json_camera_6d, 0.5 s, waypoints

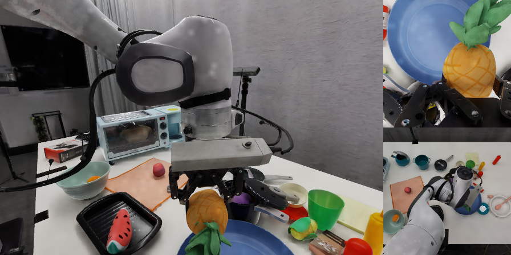R 29 171 382, 2 96 27, -100 4 -5, 72. Camera 408, -5 -96 -29
{"arm": {"position": [0.029, 0.171, 0.382], "rotation": [0.058, 0.265, -0.963, -0.998, 0.039, -0.050], "gripper": 0.072}}

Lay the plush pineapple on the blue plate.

{"arm": {"position": [0.127, 0.250, 0.387], "rotation": [0.078, 0.307, -0.948, -0.995, 0.075, -0.058], "gripper": 0.032}}
